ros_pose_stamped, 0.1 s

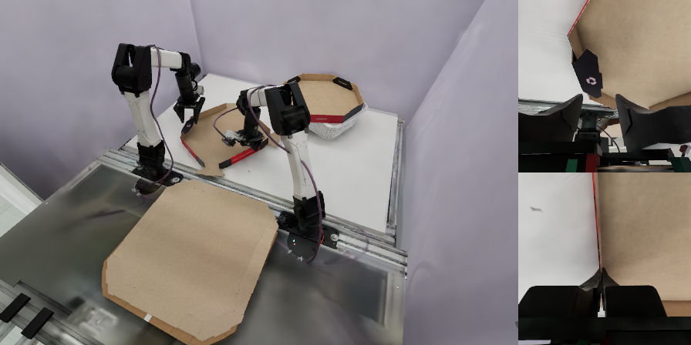R 266 6 18, -17 7 -98, 49 87 -2, 1. L 268 318 76, -2 -2 -100, 26 -97 2, 58. Camera -439 -318 735, 61 26 -74, 40 -92 0
right_pose: {position: {x: 0.2663, y: 0.0058, z: 0.0178}, orientation: {x: -0.252, y: -0.963, z: -0.015, w: 0.091}}
right_gripper: {position: 0.0011}
left_pose: {position: {x: 0.2676, y: 0.3177, z: 0.0762}, orientation: {x: 0.991, y: 0.129, z: -0.013, w: 0.010}}
left_gripper: {position: 0.0585}

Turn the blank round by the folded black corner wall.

right_pose: {position: {x: 0.2663, y: 0.0058, z: 0.0176}, orientation: {x: -0.252, y: -0.963, z: -0.015, w: 0.091}}
right_gripper: {position: 0.0000}
left_pose: {position: {x: 0.2605, y: 0.3259, z: 0.0895}, orientation: {x: 0.990, y: 0.138, z: -0.013, w: 0.000}}
left_gripper: {position: 0.0461}
